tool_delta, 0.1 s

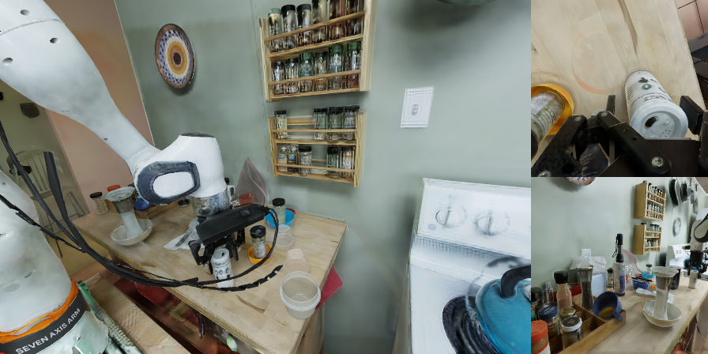R -147 402 442, 0 100 -1, -83 0 -56, 68. Camera 482, -3 35 94, 100 9 0

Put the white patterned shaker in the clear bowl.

R496502500500498500491
